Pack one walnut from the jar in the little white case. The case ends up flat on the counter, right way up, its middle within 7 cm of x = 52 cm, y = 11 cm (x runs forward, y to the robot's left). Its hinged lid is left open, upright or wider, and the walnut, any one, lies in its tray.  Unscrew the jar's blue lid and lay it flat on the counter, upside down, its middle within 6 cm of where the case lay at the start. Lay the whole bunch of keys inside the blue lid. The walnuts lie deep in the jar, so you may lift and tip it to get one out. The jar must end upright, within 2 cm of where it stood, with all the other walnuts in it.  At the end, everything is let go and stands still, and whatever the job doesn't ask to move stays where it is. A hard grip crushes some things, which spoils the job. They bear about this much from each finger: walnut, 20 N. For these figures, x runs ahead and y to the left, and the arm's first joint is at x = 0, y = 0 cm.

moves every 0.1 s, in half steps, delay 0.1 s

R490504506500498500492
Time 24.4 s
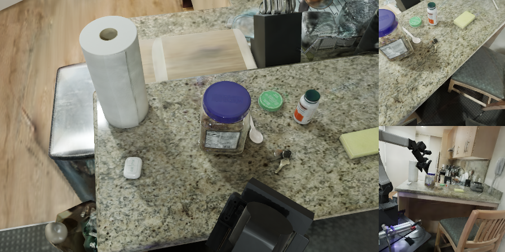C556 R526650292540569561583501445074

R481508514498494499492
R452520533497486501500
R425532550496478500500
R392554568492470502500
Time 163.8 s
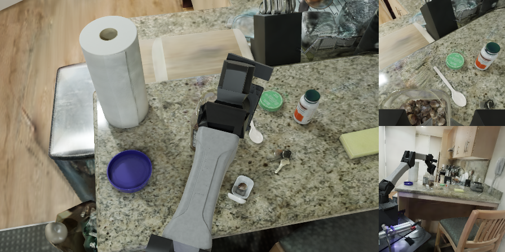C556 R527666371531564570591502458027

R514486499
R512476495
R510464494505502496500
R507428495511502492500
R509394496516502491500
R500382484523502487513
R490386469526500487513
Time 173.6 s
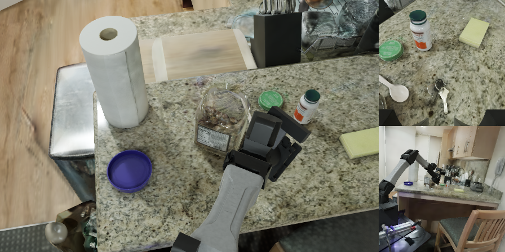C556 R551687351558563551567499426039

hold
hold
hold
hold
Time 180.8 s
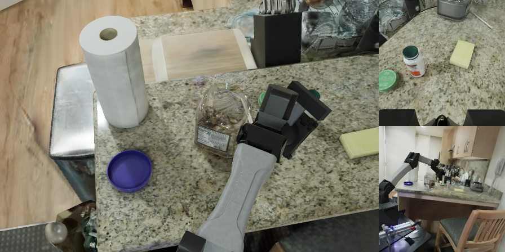C556 R558671354566559548559499420017

R370438458506450497500
R361444471509446496500
R356456492511442497500
R356468501511440497500
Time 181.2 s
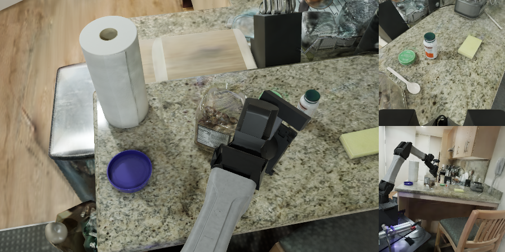C556 R538663343553559560576499435017

R356486512508440498500
R356502517506440497500
R358510522505440498500
R356512521505440498500
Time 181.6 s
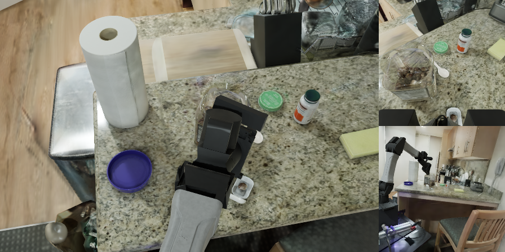C556 R517662343534559573591500458017

R357514520503442499500
R356512517501442498500
R352516519496444500500
R349522518491444500500
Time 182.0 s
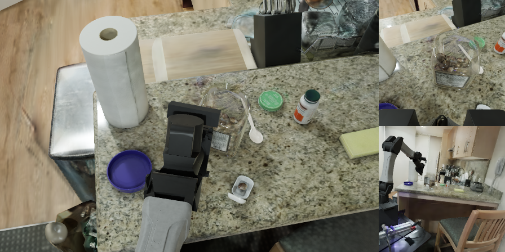C556 R496665344513561578599500484017

R349532518484446500500
R350542520475448500500
R351550530471450498500
R354566529465452497500
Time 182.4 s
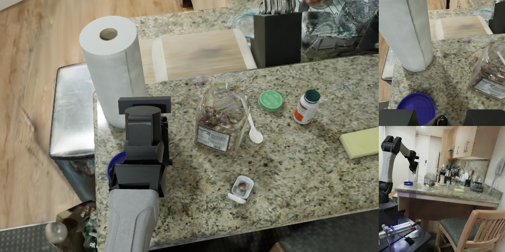C556 R473664349493563577600499510017

R382580524472462496500
R412586523481472497500
R452592504483484498500
R477588496485490499500
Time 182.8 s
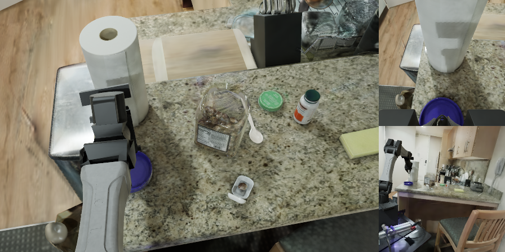C556 R458672353482570570597500525017

R488568498489494499500
R488558498492494498500
R487550502494494499500
R488546505494494499500
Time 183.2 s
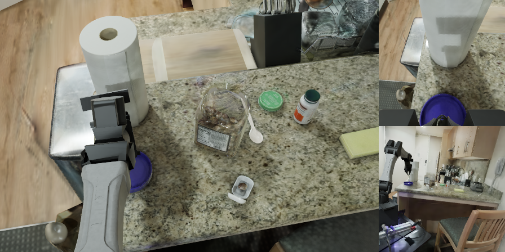C556 R458674352482571568597500525017

R488546505494494499500
R486546504494494499500
R487540502494496499500
R490528501
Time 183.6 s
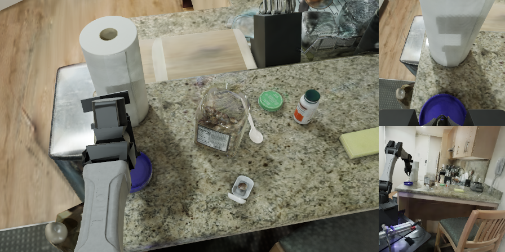C556 R458679353482573566596500526017

R491512500
R493500501
R496496503
hold
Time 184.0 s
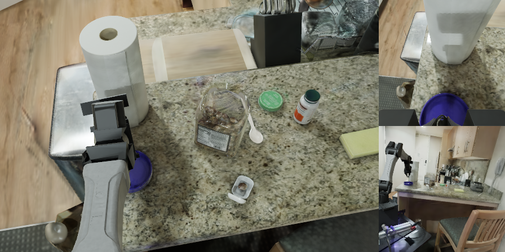C556 R457680353481573565596500527017

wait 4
R498506504502500501500
R498514508504500502500
R498526508
R496540507
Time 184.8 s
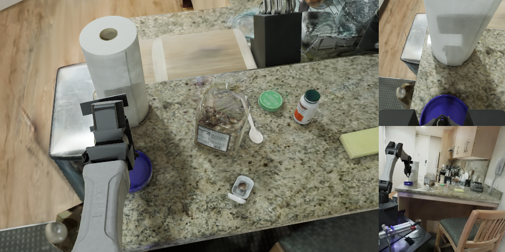C556 R457681353481572567596500528017

R499544506
R501542510498500499500
R504534514
R508526518
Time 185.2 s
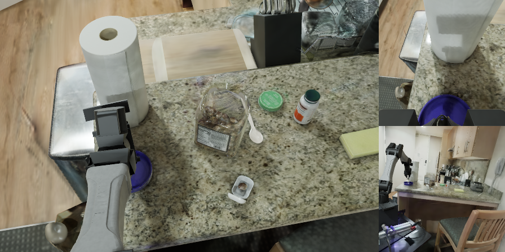C556 R456688354481573565596500528017

R511520522
R516516525
R515516527
R517516527
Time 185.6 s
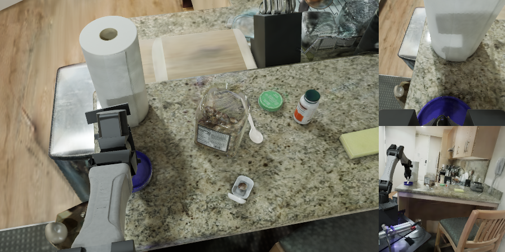C556 R456693355481574564596500529017

R519514528
R522508530506502501500
R522504530508504502500
R520504527508504502500
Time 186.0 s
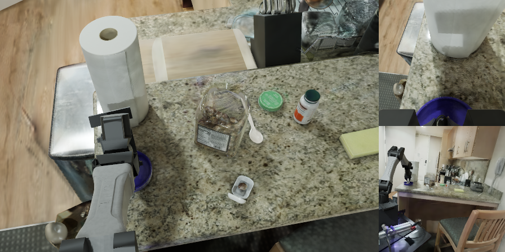C556 R457697356480575563596500529017

R517506523506504501500
R518512517
R518510512
R518508510
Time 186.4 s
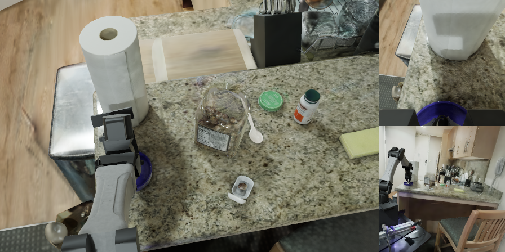C556 R457699358480573565596500529017

R518506508
R518506505
R519508503
R519508503
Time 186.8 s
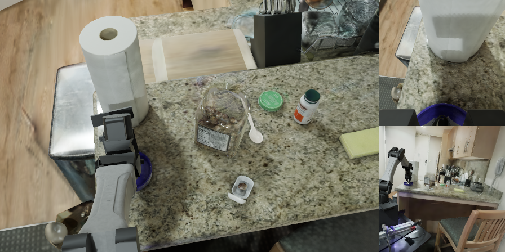C556 R457698358480573566596500529017

R517506502
R511506501
R504502500
hold
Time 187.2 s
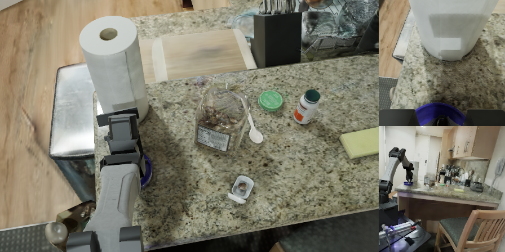C556 R459699359481573566596500527017

hold
hold
R498500499500498500516
R498500499500498500516
R498500499500500500510
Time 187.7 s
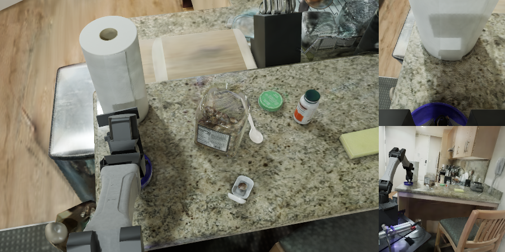C556 R459699359481573566596500528035

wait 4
R498492495497500501500
R501486489494500499500
R500460488494500499500
R501436487491500500500
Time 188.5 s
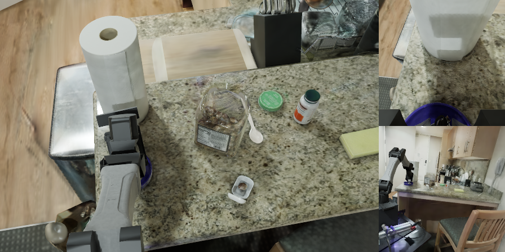C556 R459700358481574565596500528032

R502406492
R502384496
R503374490502500501500
R503368481504500500500
